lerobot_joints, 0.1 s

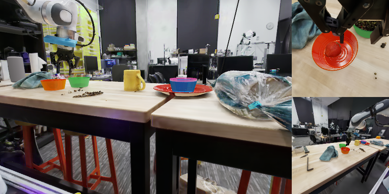R joints 1 -7 14 -124 16 119 -18, 490 177 86, -3 19 -98, 42 -89 -19, 59. Camera -183 -552 144, 91 37 -21, 38 -93 -1
{"j1.pos": 0.8, "j2.pos": -7.0, "j3.pos": 13.9, "j4.pos": -124.5, "j5.pos": 15.7, "j6.pos": 118.8, "j7.pos": -17.7, "grip.pos": 66}

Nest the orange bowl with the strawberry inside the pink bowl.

{"j1.pos": -0.1, "j2.pos": -4.8, "j3.pos": 12.2, "j4.pos": -121.5, "j5.pos": 18.2, "j6.pos": 115.0, "j7.pos": -22.0, "grip.pos": 23}
